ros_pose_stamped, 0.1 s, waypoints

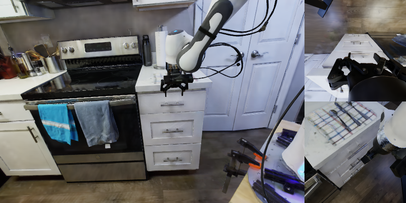R 575 19 -32, 18 -16 -97, 68 73 0, 88. Camera 63 605 318, 69 -57 -44, -66 -75 -7
pose: {position: {x: 0.5752, y: 0.0192, z: -0.0323}, orientation: {x: 0.363, y: 0.924, z: -0.043, w: 0.114}}
gripper: {position: 0.0876}

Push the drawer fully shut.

finished: true
